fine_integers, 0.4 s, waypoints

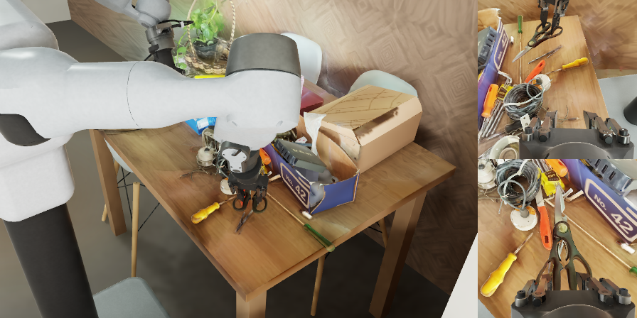R 448 -164 87, 27 25 -93, 69 -72 1, 36. L 431 151 189, -9 -57 -82, -99 15 0, 43. Camera -96 -880 902, 46 65 -61, 82 -58 0
44782,-16377,8730,-27488,-11097,-5281,3644,43117,15066,18944,17130,-19871,5411,4297

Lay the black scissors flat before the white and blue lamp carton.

44407,-14408,9829,-26924,-12066,-5199,0,43174,12701,18779,17018,-19953,5384,4436
